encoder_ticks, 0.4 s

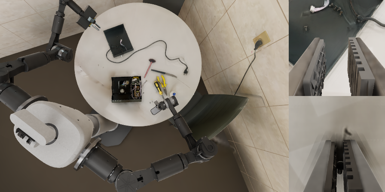R joints -16 54 -13 -93 74 69 -9, 415 -346 12, 0 0 -100, 94 -34 1, 5. L joints -131 -89 78 -71 -41 111 80, 629 368 139, 5 -71 -71, -100 -7 -1, 15. Camera 298 -293 1338, 10 7 -99, 58 -81 0
1862,2665,1901,990,2892,2828,1949,5,559,1037,2932,1235,1582,3309,2959,15

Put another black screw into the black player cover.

1867,2663,1901,983,2895,2831,1952,0,559,1037,2932,1235,1582,3309,2959,15
